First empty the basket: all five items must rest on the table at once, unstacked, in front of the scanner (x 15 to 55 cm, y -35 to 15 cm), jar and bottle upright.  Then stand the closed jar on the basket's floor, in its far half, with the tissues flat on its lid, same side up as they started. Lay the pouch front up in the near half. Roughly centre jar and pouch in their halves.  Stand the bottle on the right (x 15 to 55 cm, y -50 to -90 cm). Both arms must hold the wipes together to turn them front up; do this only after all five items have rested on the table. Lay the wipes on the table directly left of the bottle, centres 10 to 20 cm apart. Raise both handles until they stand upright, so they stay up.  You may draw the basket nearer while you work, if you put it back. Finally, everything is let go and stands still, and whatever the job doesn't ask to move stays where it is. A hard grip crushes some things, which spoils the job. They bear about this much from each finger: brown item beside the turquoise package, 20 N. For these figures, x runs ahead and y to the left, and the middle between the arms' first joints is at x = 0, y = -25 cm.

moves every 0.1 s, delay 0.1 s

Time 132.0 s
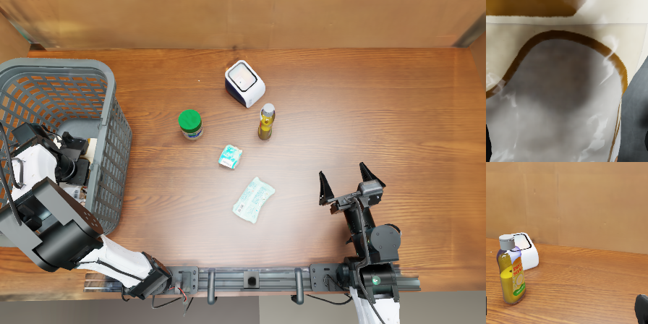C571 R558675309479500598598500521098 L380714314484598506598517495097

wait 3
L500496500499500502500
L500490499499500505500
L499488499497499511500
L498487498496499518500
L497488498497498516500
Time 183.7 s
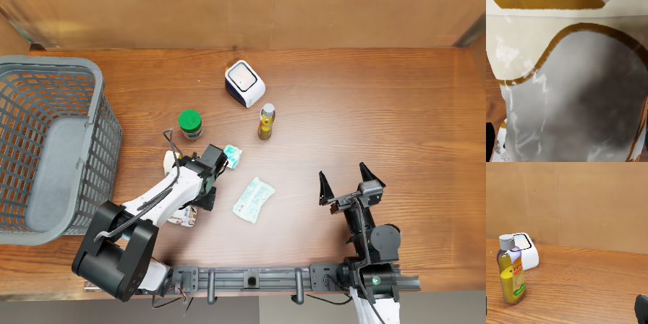C571 R558675309479500598598500521098 L455719302463593508591538482097

L496498502
L496498502
L497499502
L497499502
L497499501
L498499501
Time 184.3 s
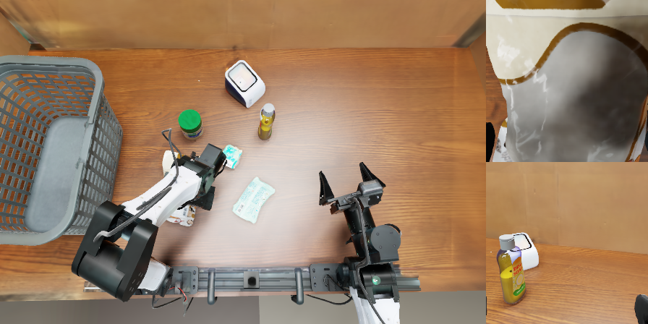C571 R558675309479500598598500521098 L454718302462592508591539482097

hold
hold
hold
L500501500500500497500
L499503500499500494500
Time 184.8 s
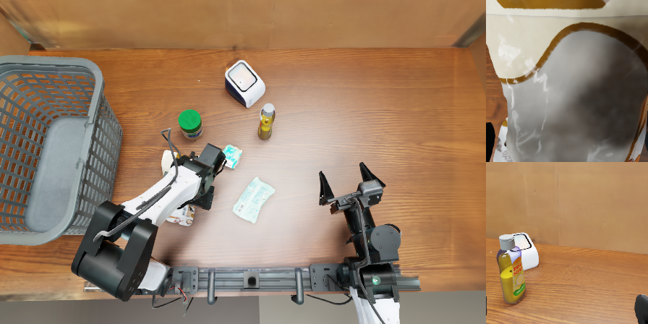C571 R558675309479500598598500521098 L454719302462592509591539483097

L500504500498501491500
L503503499498502489500
L505502499498502488500
L506503498498502487500
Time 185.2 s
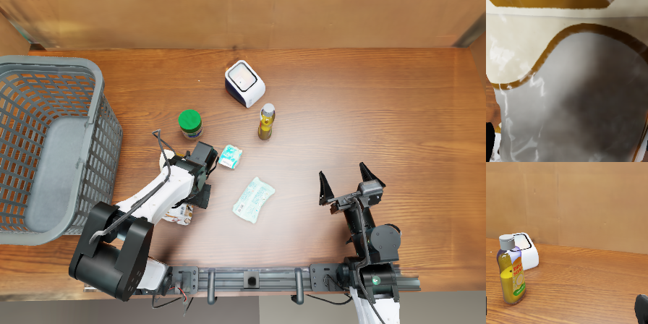C571 R558675309479500598598500521098 L452720303468594507593533484097

L507502498498502490500
L507500498499502493500
L508500498499502494500
L508500498499502494500
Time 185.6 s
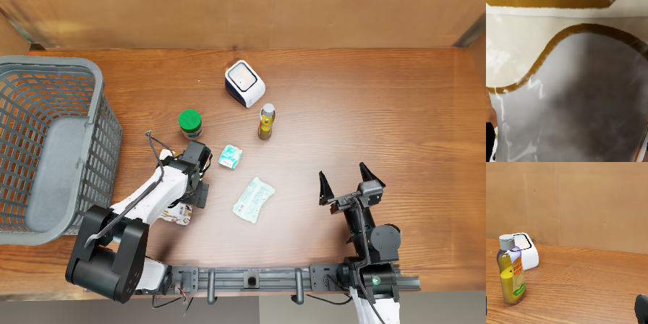C571 R558675309479500598598500521098 L451721303472596507594529483097

L508500498499501495500
L508500498499501495500
L507500498499501495500
L506500498499501496500
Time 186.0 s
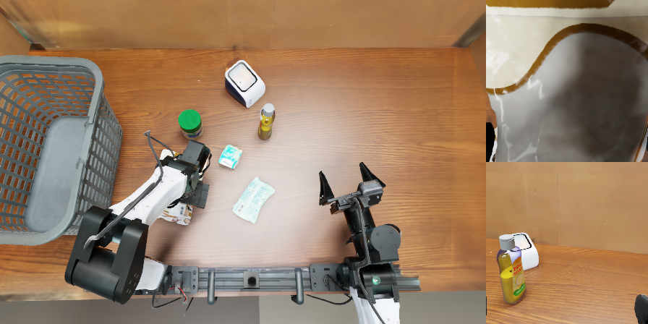C571 R558675309479500598598500521098 L452720303474596506595527482097

L504500498
L502501499
hold
L501501499500499500495
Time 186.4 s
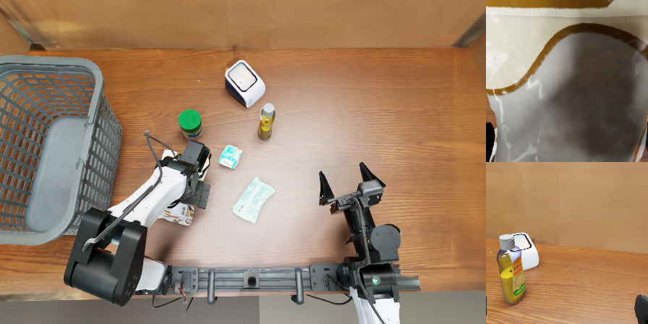C571 R558675309479500598598500521098 L453720303476597506595525481097

L500501499500499500495
L500501499500499500494
L500500499500500500494
L500500499500500500495
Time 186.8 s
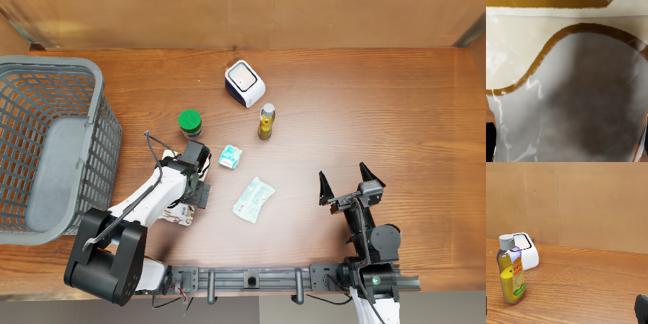C571 R558675309479500598598500521098 L453721303477597506595524481094

L499500500500500501507
L499494500
L499488500
L500488502
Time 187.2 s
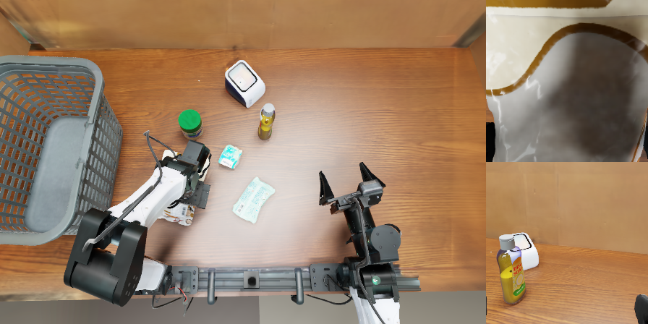C571 R558675309479500598598500521098 L453720301477597504595524481094

L501490506
L500491509504500501500
L500491510504499501500
L500491509504500501500
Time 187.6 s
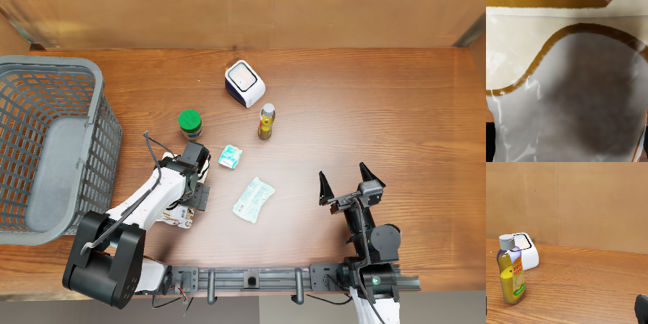C571 R558675309479500598598500521098 L453720300478597503595523481094

L499491509504500501500
L499491509504500501500
L499493509503500501500
L499495507
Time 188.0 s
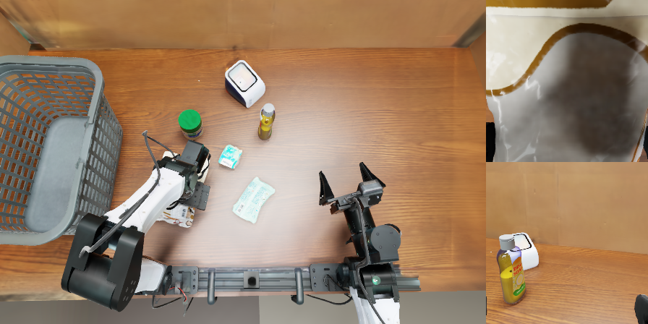C571 R558675309479500598598500521098 L454718302479598505596522481094

L498498504
L498499502
L498499501
hold
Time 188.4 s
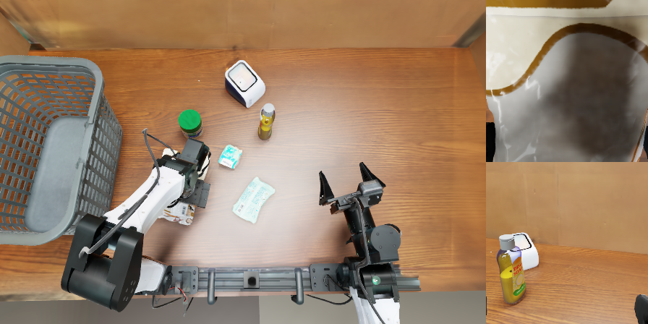C571 R558675309479500598598500521098 L454718303478597506596523481094

hold
hold
hold
R493498503492497500500 L500491500
R486496506484495499500 L500481500
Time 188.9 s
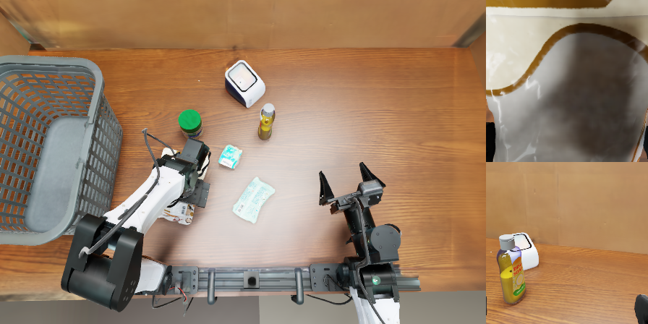C571 R558676309479502598598500521098 L453717302477597505595524481094

R483493509481494499500 L500468502502499500500
R483490510484495499500 L501460505504499499500
R485491510486496499500 L501457506505499499500
R490493508490498500500 L501469505504498499500
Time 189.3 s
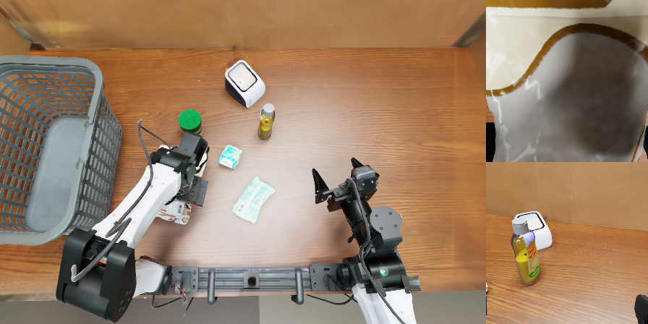C571 R552675311471523593596504529098 L453705302476597505595524481094

R490492510490499499500 L499470505505496499500
R488492513488498498500 L496467504505495499500
R484491516486497498500 L495459506508493499500
R489492513490499499500 L496468507508494499500
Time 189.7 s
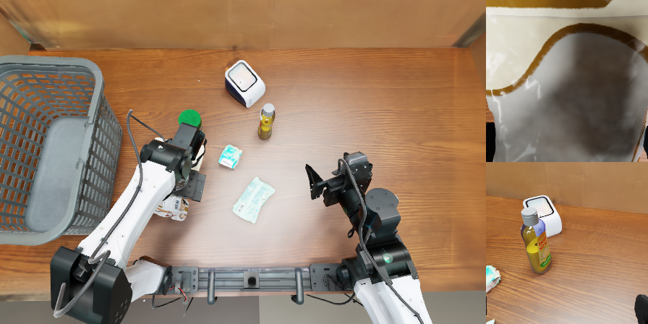C571 R547674314468537587595507532098 L453693303477597508596524485094

R487492514491499498500 L494469506508493499500
R484492517489498497500 L492467505508491499500
R480491522487498496500 L490460506510490498500
R485493518491499497500 L493468506510491498500
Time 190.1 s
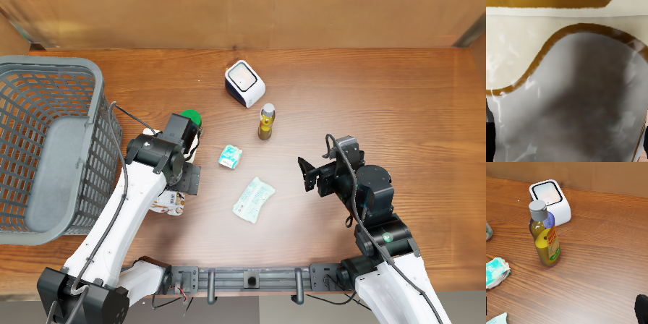C571 R542672319466550580594509534098 L451682305477596514597524493094

R483491520491499497500 L492469506510491498500
R480492523489499496500 L490467504510490498500
R474486529489498496500 L488460505512489498500
R480493523492499496500 L491469504510491499500
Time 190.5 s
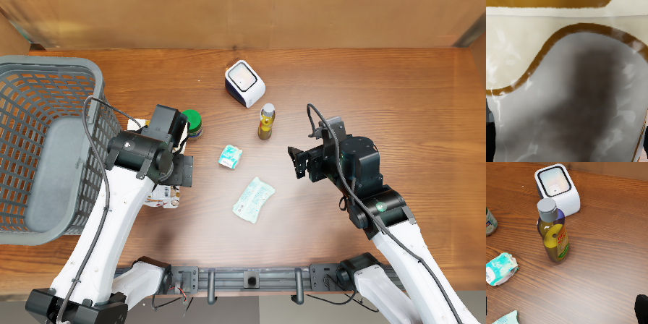C571 R537671324466560572593510536098 L449672306477595521597523502094

R479494523493500496500 L491471504511491499500
R476492526492500495500 L489471503510489498500
R471491533490500494500 L487464503512488498500
R478494526493501495500 L489471503511490498500
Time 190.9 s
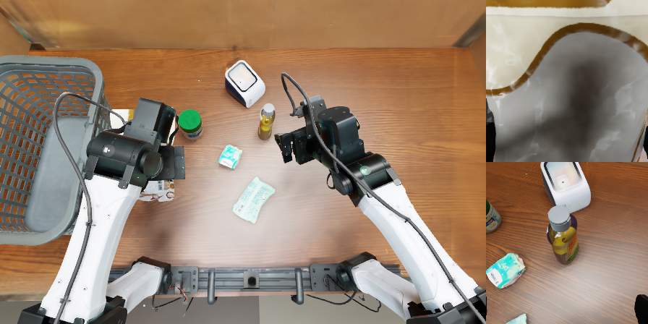C571 R528670333468572562592509537098 L446660307477592531597520515094

R477494527496501496493 L489473503511490498500
R475494528495501495493 L487473502510489498500
R470495534494501494500 L486469502512488498500
R477499526496501495500 L489476502510491498500
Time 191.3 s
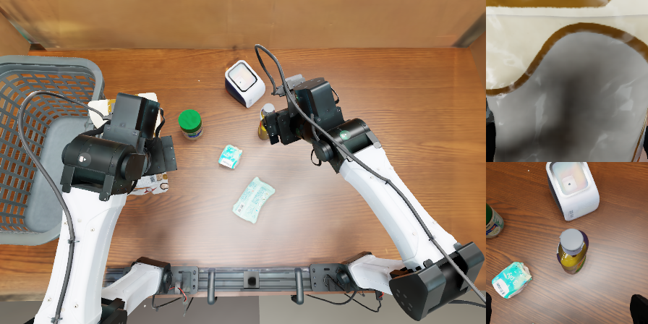C571 R519667342471578555592508538092 L443650308475589539595515526094

R477499526498501496478 L487478501509490498500
R475498528498501495478 L485477501509489499500
R468498534498501495490 L483473501511488499500
R476503526498501496500 L487480501508490499500
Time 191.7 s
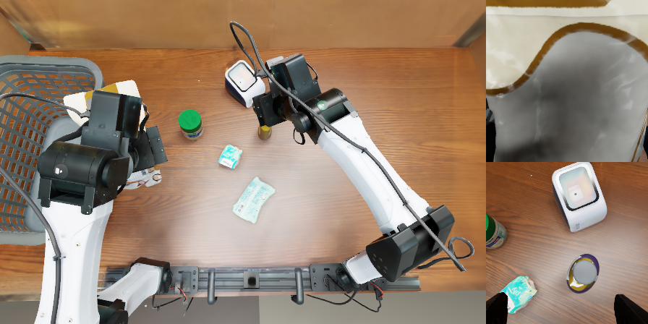C571 R511665350473581553592506538071 L439641309473584547593510536094

R476504526499502496500 L484482501508489499500
R474503527500502496500 L482481501508488499500
R467503533502502497500 L479478501510486499500
R476508525501502497500 L484484501507489500500
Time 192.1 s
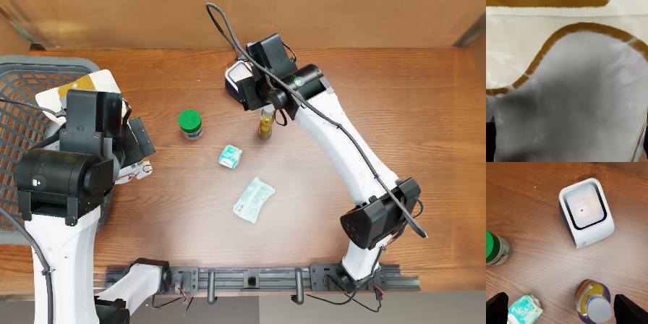C571 R502664359475581552592504538071 L434634309468580551588505547094

R478515524501503497500 L481488502506488500500
R476518526502503498500 L478488502505487500500
R471522530503503498500 L474486502506484500500
R478523521501502497500 L481491503504488500500
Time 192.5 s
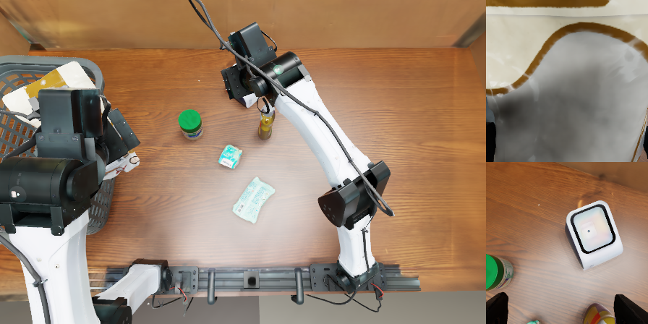C571 R494666367476580555593503537070 L427628308461575553581500559094

R487533514500502497500 L478494503503487501500
R493539510500502497500 L474495502503486501500
R495549507499502497500 L470495502503483501500
R499540500497502496500 L464495502504480500500
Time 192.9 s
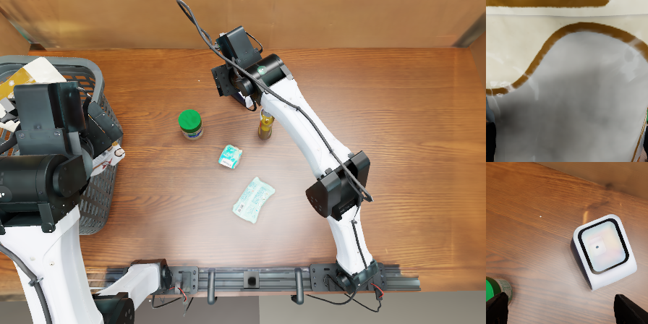C571 R490677372476579557593502536070 L420626308453573550572498569094

R500523497498501497500 L458496502504477500500
R499508499 L469499503503483500500
R499506498 L468502503503482500500
R500505498 L463503502503480499500
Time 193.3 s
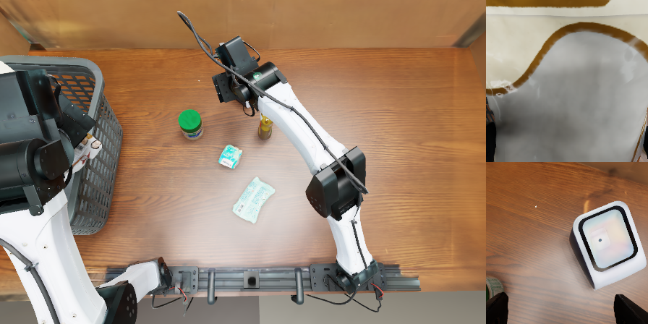C571 R491681372477580555593502536070 L409624307444572542557496582094

R500504498 L469503503502483500500
R500503498 L468507503502483499500
L463509502503480498500
L468508501503483499500
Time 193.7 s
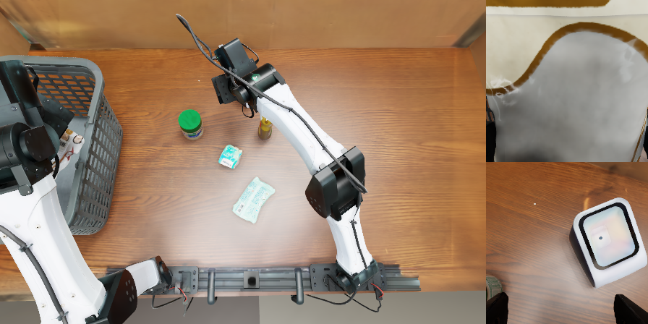C571 R490683371479581555593500536070 L398626307438572531539494592094

L469514502502483498500
R500498501 L466519500502481496500
R500498500 L469520500501483496500
R500498500 L471529503499484494500
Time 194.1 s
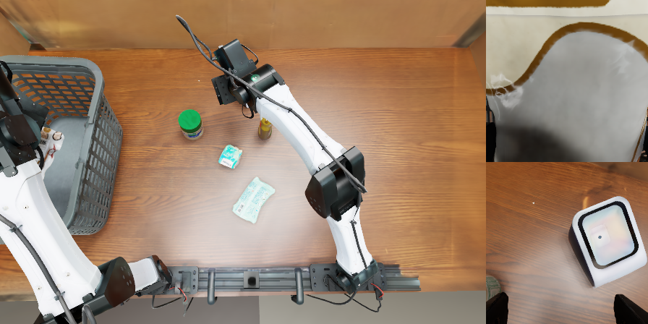C571 R491683371479581555594500535070 L388629306435573521521491597094

L474535502498484493500
L474540501497484491500
L479548501494487489500
L484552501493489487500
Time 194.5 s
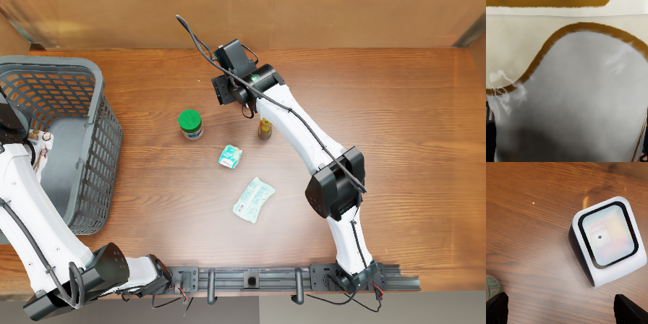C571 R491683371479581555594500535070 L381637306437577509505492600094

L489556502492491486500
L493545503494493489500
L496546503493495487500
L498548501493495486500
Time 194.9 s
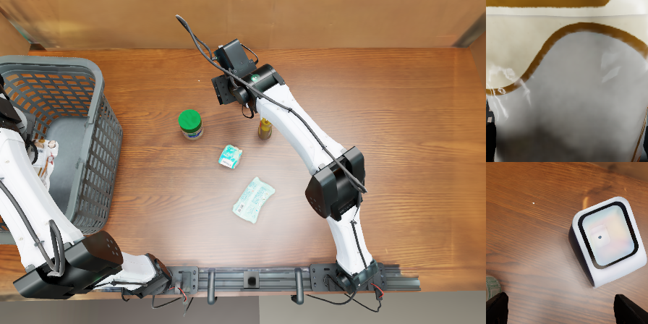C571 R491683371479580556594500535070 L378649306444583500497499600094

L498557500491495483500
L500548500492497486500
L502548499492498485500
L503550498492498484500
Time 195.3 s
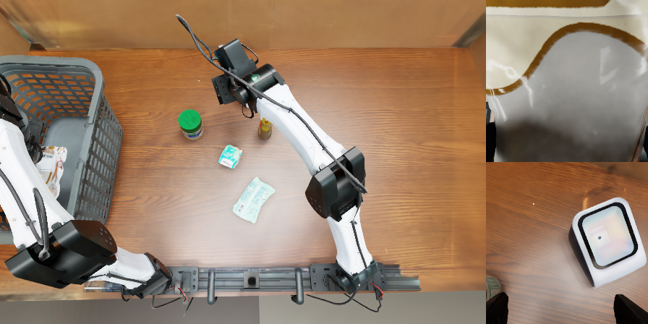C571 R491682371479580556594500535070 L377660306455589492494506600094

L503557498491498481500
L504562498491498479500
L506562498492499479500
L506559497493500479500
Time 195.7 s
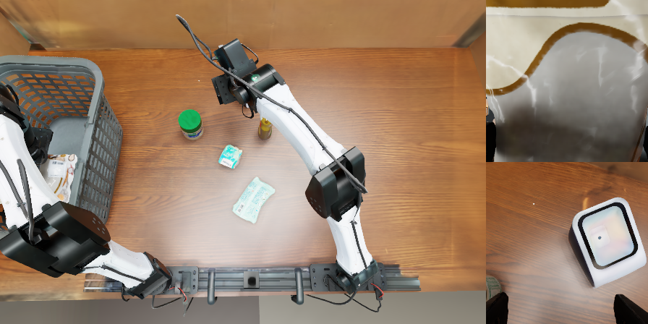C571 R491682371479580556594500535070 L377675305470594483493516598094

L507558498494500479500
L508558497495500479500
L509559497496500478500
L509546496497501483500
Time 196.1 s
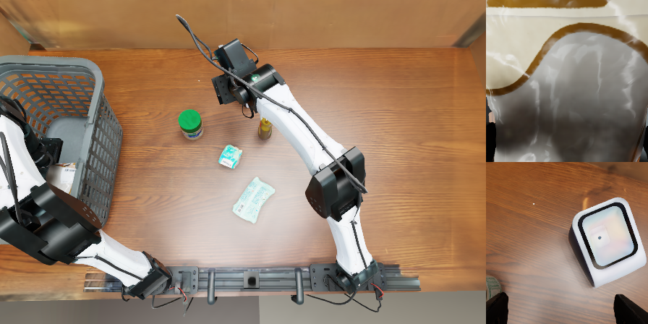C571 R491682371479580556594500535070 L377689305486596478495522597094

L509544497498501487500
L508541497499501490500
L508542496498500491500
L507540494497500491500
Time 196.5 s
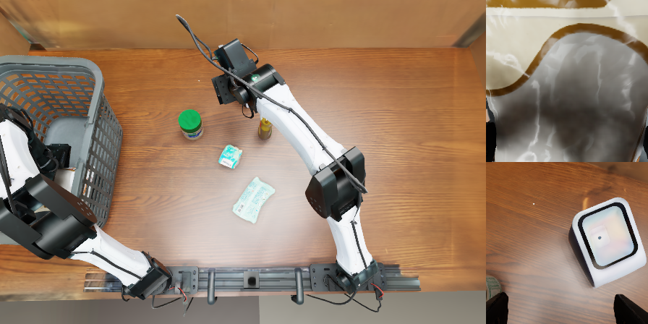C571 R491682371479580556594500535070 L378699305493597478497522598094

L507531493497500493500
L506528493497500494500
L506526493497500494500
L506527493497500494500
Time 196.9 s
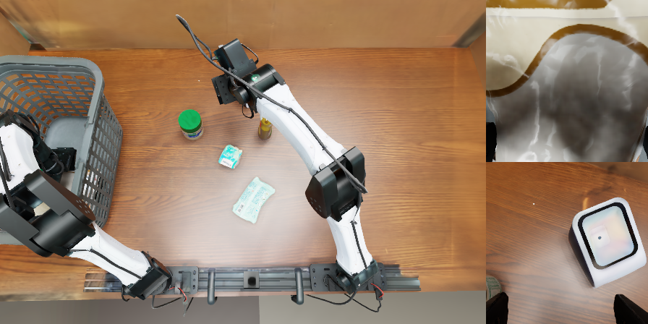C571 R491682371479580556594500535070 L378703305495597478498522598094

L505526493497499495500
L505525493497499495500
L505524493497499495500
L505524493497499495500
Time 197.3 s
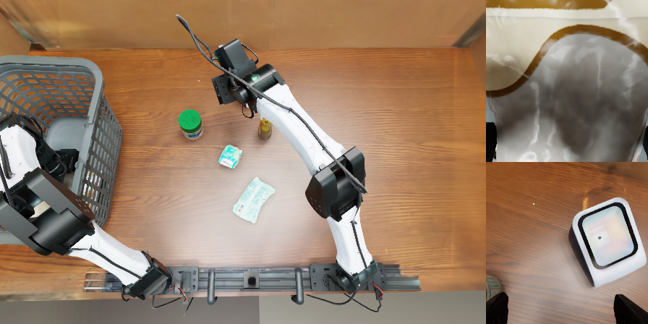C571 R491682371479580556594500535070 L378706305495597478498522598094

L504523493497499496500
L504522492497499496500
L504520492497499496500
L505519492497500496500
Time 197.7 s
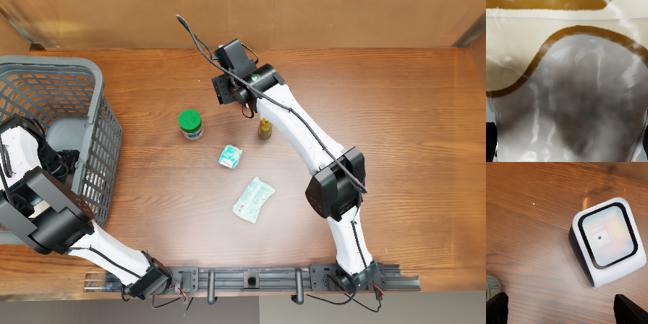C571 R491682371479580556594500535070 L378708306495598479498521598092

L506518491496500495507
L506517491496500495500
L506516491496500495500
L506516491496500495507
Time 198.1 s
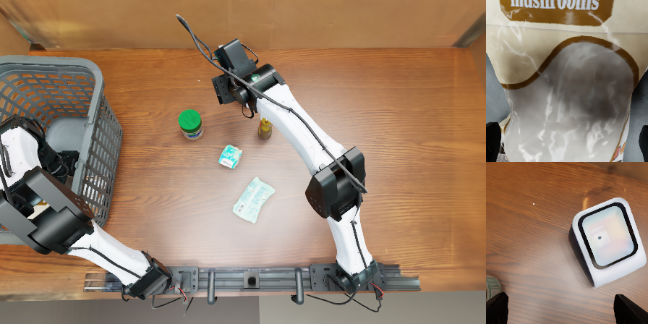C571 R491682371479580556594500535070 L378709305496597478498522598089

L506513493497500496500
L504508496
L502503499
L501502500
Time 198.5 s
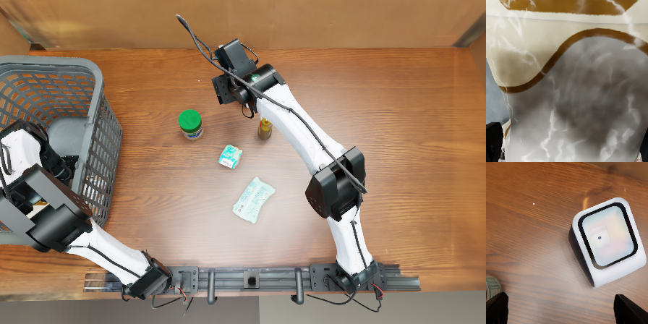C571 R491682371479580556594500535070 L379712303499597475498525597087

hold
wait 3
R510494492 L501501500500499500514
R521488483 L501501500500500500511
R521485483 L500500500500500500506
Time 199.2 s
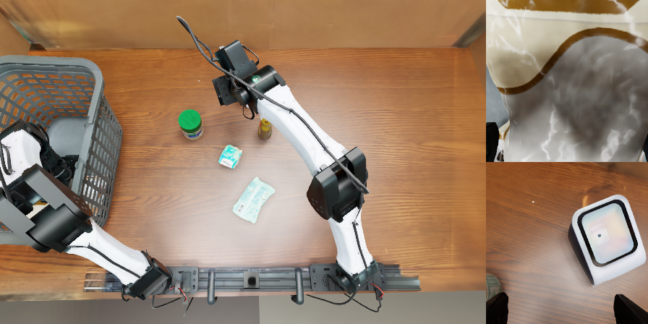C571 R493682368480581555594500535070 L379712303499597475498525597097

R524481483500502500500
R530486482499504500500
R527496485497504499500
R526502486494509499500 L501495503
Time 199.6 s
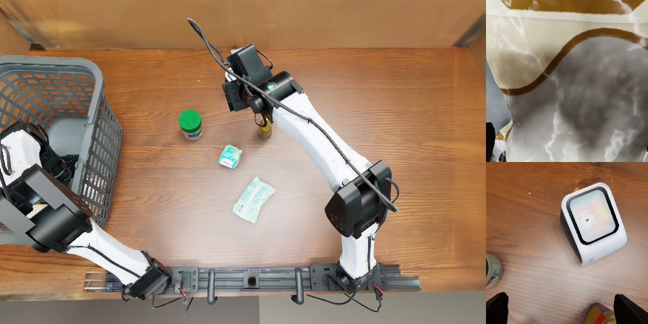C571 R500675362480580556594500534070 L379712303499597475498525597097

R526509485490515499500 L501490506
R526515485488520498500 L499477507
R526514489489524498500 L498465508
R519508496494519499500 L494469511503500503500
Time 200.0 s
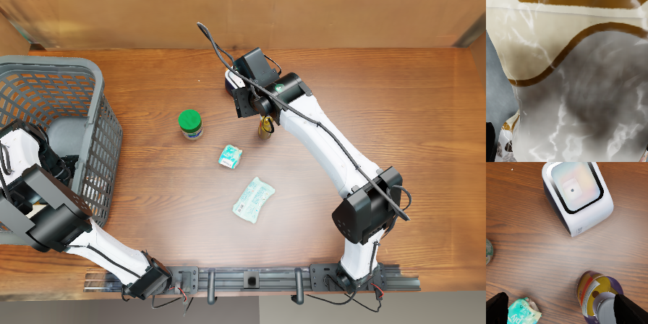C571 R507678354489588547598501520070 L380709302502596472499528596097

R515504501497517500500 L494469512504499504500
R513504502497515499500 L496468509504499503500
R513504501496514498500 L495467509504500504500
R511504504497513498500 L495469510504500504500
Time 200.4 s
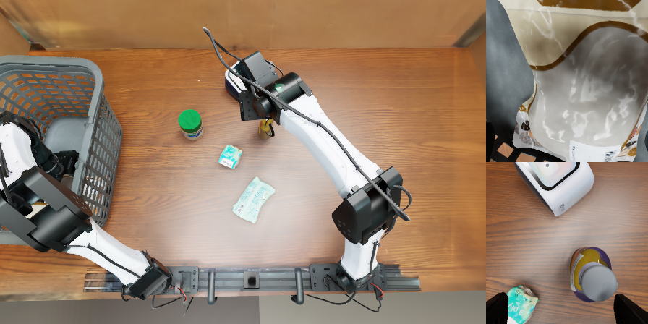C571 R510679351495590543600502506070 L380703303502596472499528596097

R509506506498511498500 L496472509504500504500
R509511505497511497500 L496478509505500504500
R510514504496511497500 L497483508504500504500
R511514504496511497500 L497484507504500504500
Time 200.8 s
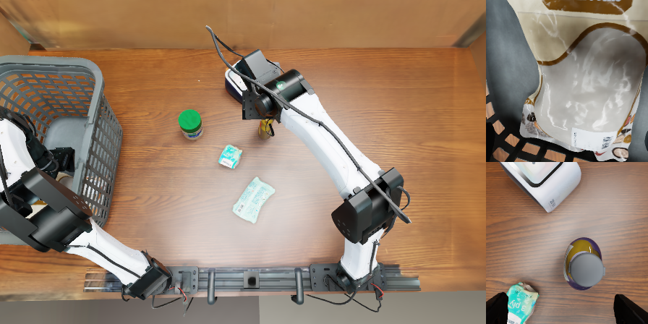C571 R512678350498591541600503498070 L379700303502596472499528596097

R511513504496511497500 L497484507504500504500
R511512504496511497500 L497484507504500504500
R510512506496510497500 L497484507504500504500
R508511507497508497500 L498486506503500503500
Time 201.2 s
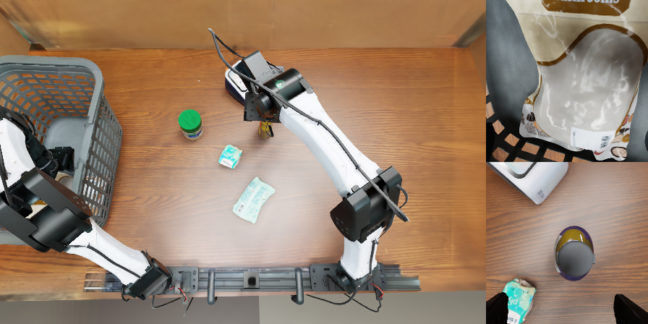C571 R514680348502593536599502489070 L379699304501596473499527596097

R506510509499505497500 L499489504503500503500
R506510508499504496500 L499491503502499502500
R506509508499503496500 L500494501
R505509509499503496500 L500498501
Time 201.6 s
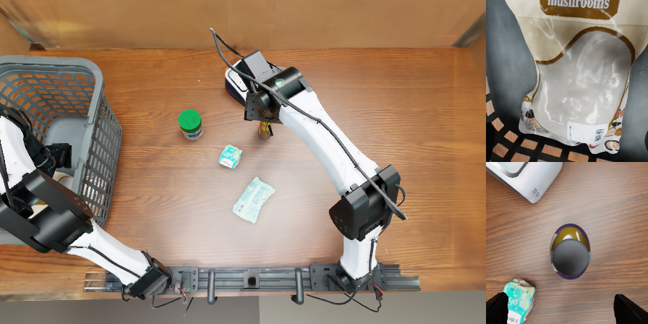C571 R514680349503593536599502486070 L378696305499597475498525597097

R505509507500502497500
R504505504
R502501502
hold
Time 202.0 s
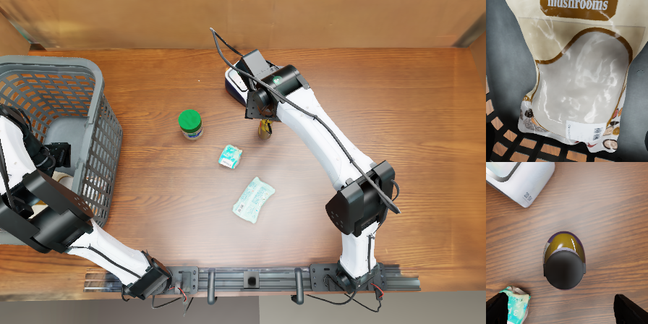C571 R516682350506593535599499484070 L379696305499597476497524597097

hold
hold
hold
R500502499
R500502499
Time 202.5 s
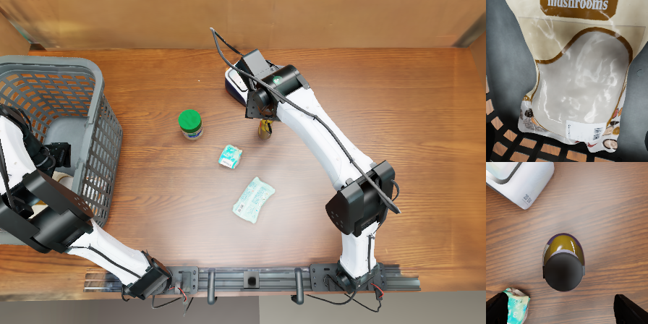C571 R516682351506593536599499484070 L379696305499597476497524597097

R500502498
R501502498
R501502498
hold
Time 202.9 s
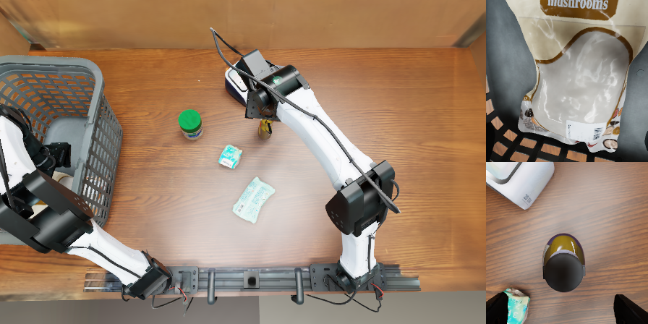C571 R516682350507593535599499484070 L379696305499597475497524597097

hold
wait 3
R501509503500501500500 L502486504503502502500
R502520506500503500500 L503472508505503504500
R504528506499504500500 L503458513508505507500
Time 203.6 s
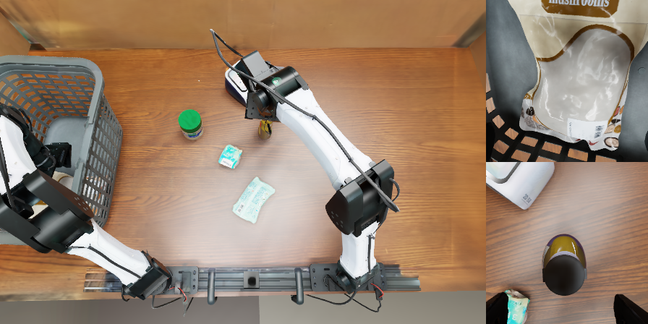C571 R515684351506593536599499484070 L379694305499597475498525597097

R504523504498504499500 L500466511508504506500
R503525503498503499500 L503468512509505507500
R502528505 L506469514510506506500
R503534504 L508464517511508508500
